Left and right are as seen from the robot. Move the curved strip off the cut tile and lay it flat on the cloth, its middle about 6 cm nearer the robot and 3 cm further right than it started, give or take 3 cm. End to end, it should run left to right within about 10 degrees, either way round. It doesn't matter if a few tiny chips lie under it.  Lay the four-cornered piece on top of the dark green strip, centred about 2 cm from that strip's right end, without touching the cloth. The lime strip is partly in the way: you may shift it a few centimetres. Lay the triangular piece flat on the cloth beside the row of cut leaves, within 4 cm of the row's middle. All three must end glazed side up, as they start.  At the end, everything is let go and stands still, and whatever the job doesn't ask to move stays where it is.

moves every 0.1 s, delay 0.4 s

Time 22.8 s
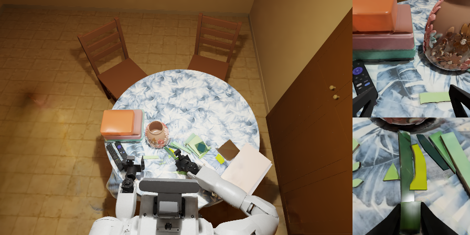C560 R505845367457573553578501562024e613787272 L439817363503540592600499497089e441801204

R500474500
R495477504500494497500
R492488507500489494500
R487495509500486492500
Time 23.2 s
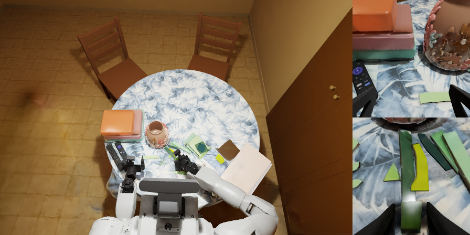C560 R504844367456573553578501563038e612787273 L439817363503540592600499497089e441801204

R486497509501487492500e497484538
R483496510502487493500e495483540
R483495510502485492500e493482541
R486498512502486492500
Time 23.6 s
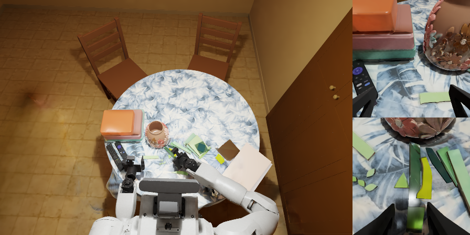C560 R501838367454575547570498571039e613784278 L439817363503540592600499497089e441801204

R488500512502489493500
R491502509502492495500
R495505503501496498500e497489517
R499507501e500491511
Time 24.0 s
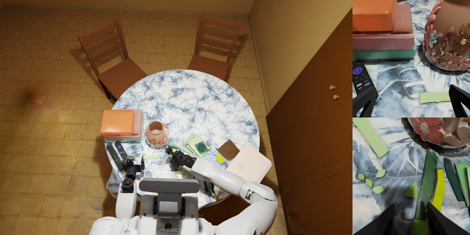C560 R495839368454580538554492583039e612779291 L439817363503540592600499497089e441801204

R501506502
R501506504
R501505502
R501504500e500494506
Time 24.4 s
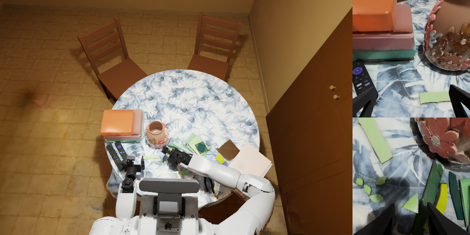C560 R491840369455582534545488589039e610775300 L439817363503540592600499497089e441801204

R499503499e501493508
R500501501
R501499504
R501499503
